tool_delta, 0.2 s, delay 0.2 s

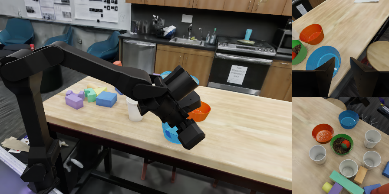R 153 341 469, 63 66 40, 38 18 -90, 31. Camera 443, 3 47 88, 100 -6 0

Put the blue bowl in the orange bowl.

R497501506500500502501
